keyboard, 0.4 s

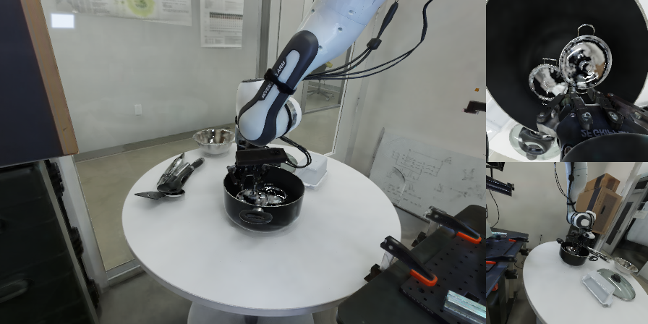R 26 457 717, -1 100 0, -97 -1 -23, 29. Camera 519, 1 44 90, 100 -3 0

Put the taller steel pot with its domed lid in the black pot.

> x29
